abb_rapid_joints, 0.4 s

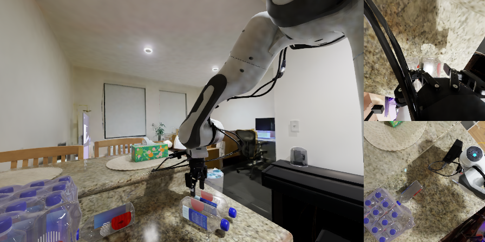R joints -14 3 1 -138 -2 142 164, 482 -120 59, 0 0 -100, 9 -100 0, 66. Camera 113 328 363, 72 -70 2, -70 -72 -2
MoveAbsJ [-14.3,3.1,0.7,-137.9,-1.9,142.1,163.6], vmax, fine, tool0;
g_MoveTo 66.4;

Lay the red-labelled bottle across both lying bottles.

MoveAbsJ [-9.6,-4.2,3.0,-137.1,1.5,137.7,151.9], vmax, fine, tool0;
g_MoveTo 71.1;
